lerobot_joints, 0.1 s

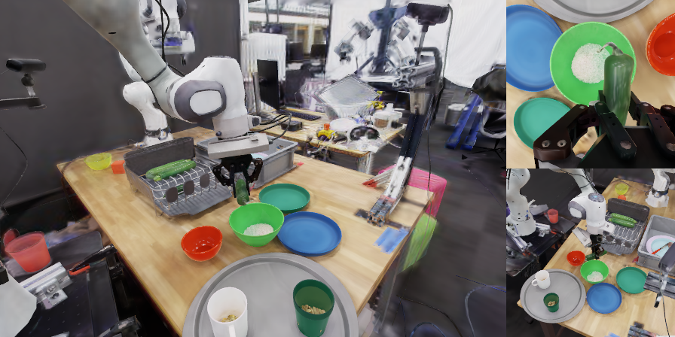R joints 14 17 -13 -131 3 151 -64, 547 2 147, 5 -4 -100, -88 48 -7, 34. Camera 238 -521 502, 50 75 -43, 81 -58 -5
{"j1.pos": 14.5, "j2.pos": 17.0, "j3.pos": -13.2, "j4.pos": -130.7, "j5.pos": 3.3, "j6.pos": 150.6, "j7.pos": -63.5, "grip.pos": 38}

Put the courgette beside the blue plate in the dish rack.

{"j1.pos": 22.1, "j2.pos": 16.4, "j3.pos": -14.6, "j4.pos": -129.0, "j5.pos": -0.5, "j6.pos": 148.2, "j7.pos": -43.4, "grip.pos": 0}
